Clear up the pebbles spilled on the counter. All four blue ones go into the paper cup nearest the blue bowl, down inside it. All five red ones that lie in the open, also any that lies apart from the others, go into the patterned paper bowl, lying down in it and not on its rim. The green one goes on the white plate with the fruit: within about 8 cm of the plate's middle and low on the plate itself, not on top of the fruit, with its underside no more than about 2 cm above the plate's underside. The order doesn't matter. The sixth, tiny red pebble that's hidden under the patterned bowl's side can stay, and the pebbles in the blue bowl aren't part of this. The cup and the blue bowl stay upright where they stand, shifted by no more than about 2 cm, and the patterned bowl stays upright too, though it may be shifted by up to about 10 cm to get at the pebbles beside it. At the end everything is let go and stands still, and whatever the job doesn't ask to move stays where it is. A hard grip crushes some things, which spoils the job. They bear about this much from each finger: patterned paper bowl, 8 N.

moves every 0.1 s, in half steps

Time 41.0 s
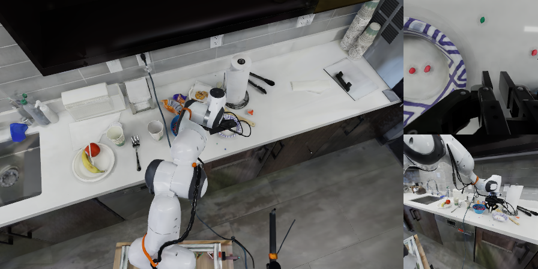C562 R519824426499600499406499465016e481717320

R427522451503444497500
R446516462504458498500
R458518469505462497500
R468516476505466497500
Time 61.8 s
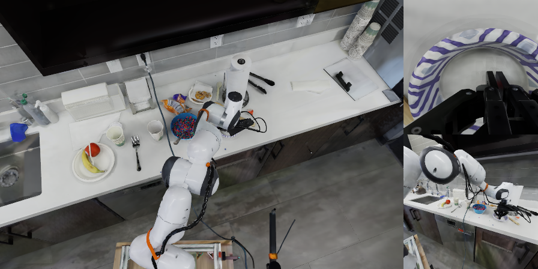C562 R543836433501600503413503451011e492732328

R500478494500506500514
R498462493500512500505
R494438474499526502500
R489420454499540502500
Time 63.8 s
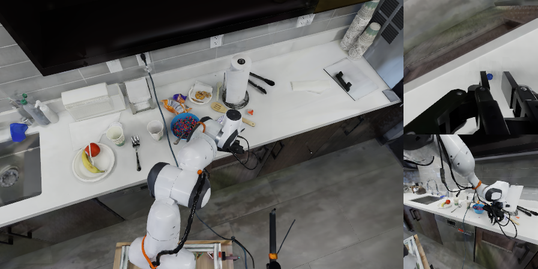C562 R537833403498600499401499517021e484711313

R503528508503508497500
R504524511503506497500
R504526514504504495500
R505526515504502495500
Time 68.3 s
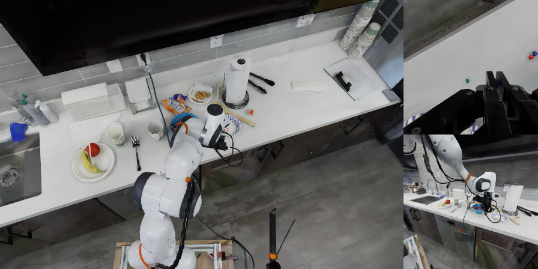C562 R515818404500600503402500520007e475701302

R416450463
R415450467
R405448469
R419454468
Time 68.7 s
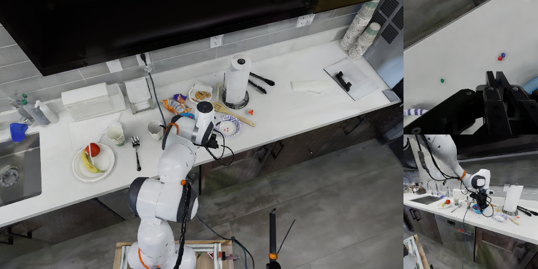C562 R504814404500600502402499520007e473699298

R417454471
R416454473
R407454476
R423460476
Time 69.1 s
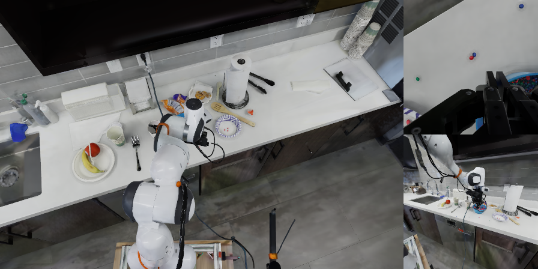C562 R493810405499600502402499520007e470697296

R420460479
R419462481
R412460486
R428464486
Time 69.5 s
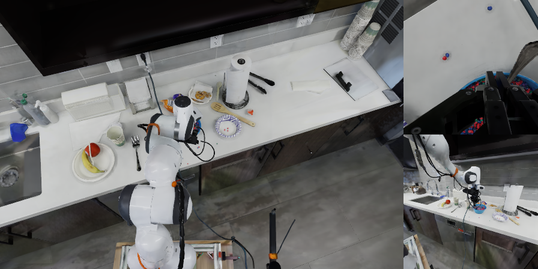C562 R481808407499600503402498520007e468697295

R426464492
R425464499494500498493
R415464504494500498493
R433468501495498496493
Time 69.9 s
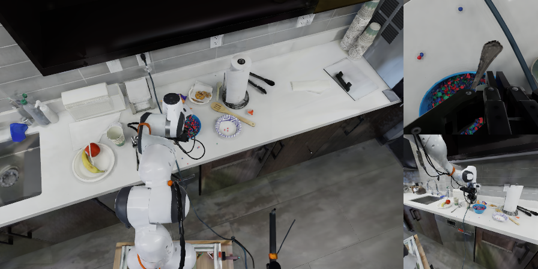C562 R469805409498600503402498520007e466697295

R431474510495498496493
R429480516494500495493
R421484522493500496493
R416492531493500496493
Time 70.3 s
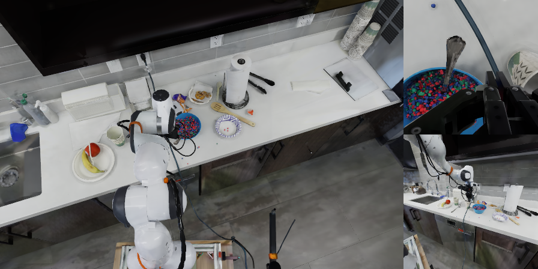C562 R460804411498600503402498520007e464697296

R414496537494500495493
R429498534494500495493
R434508538494500495493
R437516543494500495493
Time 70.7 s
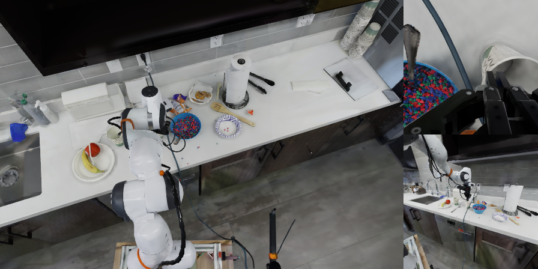C562 R446806418498600503402497520007e461701303

R457510532494500495493
R467520530494500495493
R475526526494500495493
R483518517495500493493
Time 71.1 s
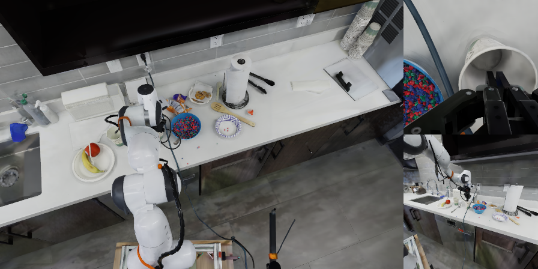C562 R441811424498600502402497520007e459705310

R487522512495500493493
R490522505497500495493
R493514502
R494514500
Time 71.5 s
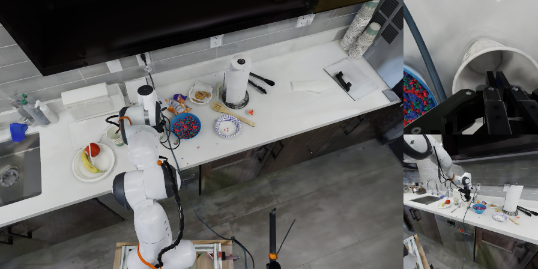C562 R440816425498600500402498520007e458708313

R496510502
R494504500
R496504499
R496502499
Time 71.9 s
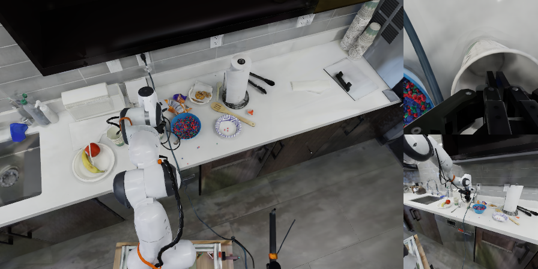C562 R440819425498600500402498520007e458709314

R496502499
R497500497
R495498496
R495498496
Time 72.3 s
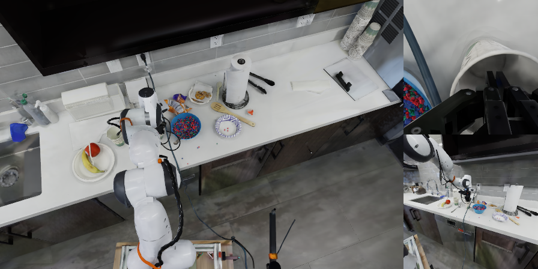C562 R440821425498600500402498520007e458710315

R495496496
R495496496
R497494495
R497492495
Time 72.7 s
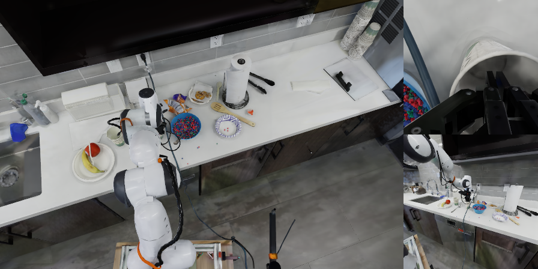C562 R440822425498600500402498520007e457710316

R497490495
R497488495
R497488495
R497488495
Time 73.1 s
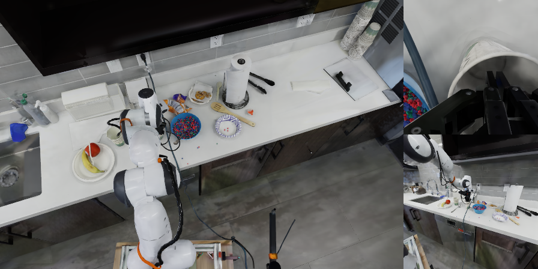C562 R440822425499600500402499520007e457711316

R498488493
R501488496
R504490495
R505494494
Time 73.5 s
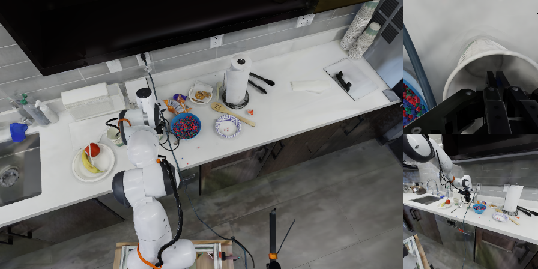C562 R439821426500600501402500520007e457710315

R506498492
R505502491
R501502490
R499502492
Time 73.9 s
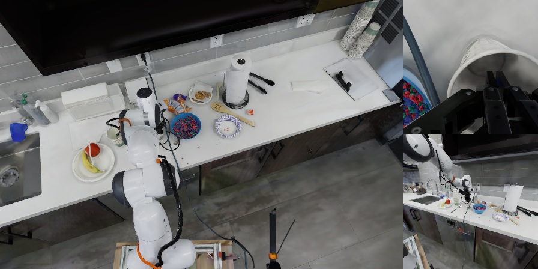C562 R440821426500600501402500520007e457710315

R498500493
R500498494
R500498497
hold
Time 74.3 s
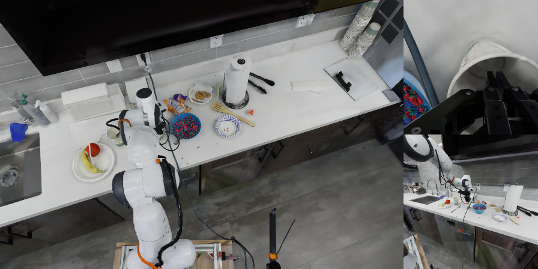C562 R440821425500600500402500520007e457710315

hold
hold
hold
hold
R500500500500498500514
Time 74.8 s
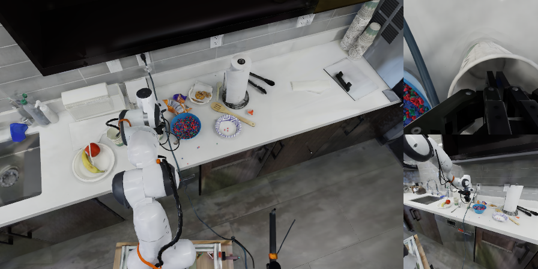C562 R440821425500600500402500520007e457710315

R500500500500498500514
R500484500500498500514
R500468500
R501432496
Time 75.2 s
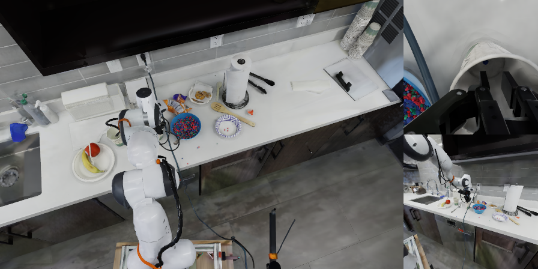C562 R440819424500600500402500520021e457709313

R501400490500494500500
R506406465500490500500
R508422441502488501500
R511448423502486501500
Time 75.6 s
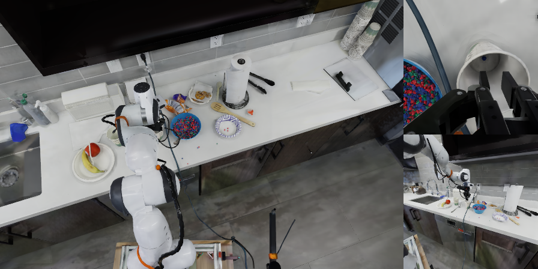C562 R440806420500600500401500517021e458703307

R512482405500486500500
R513506395500486500500
R513518395503486500500
R508518426504488501500
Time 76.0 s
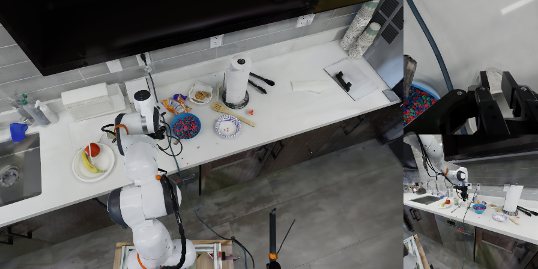C562 R443805406500600497401501512021e460698296

R507524430507488501500
R507530430507488501500
R508538423507486501500
R504528443507490501500
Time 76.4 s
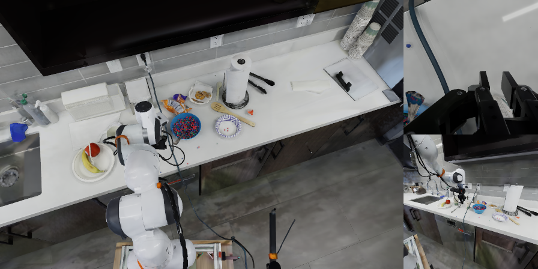C562 R444810394501600496400501507021e461694289

R504530443509490502500
R505534441509488502500
R507536443509488502500
R506546437509488502500
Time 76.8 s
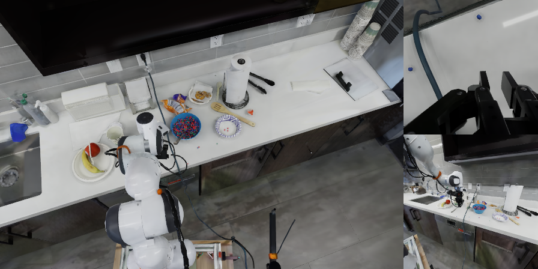C562 R446816385501600496400501503021e462693283

R506550437509488502500
R505540451509488502500
R504542456509488502500
R502544460509488502500
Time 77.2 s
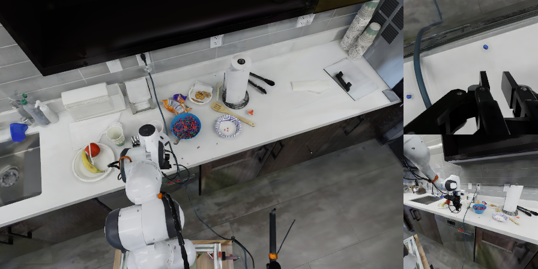C562 R447824375501600497400501498021e463692280

R501532474509492502500
R500536482507492501500
R499534489507492501500
R498526496509494502500
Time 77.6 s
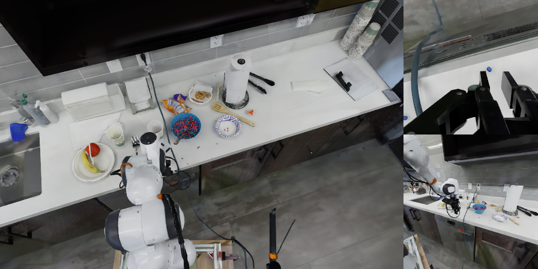C562 R448830369501600497400500495021e463692280

R497530503507494501500
R496530507507494501500
R495528512507494501500
R496528517507494501500
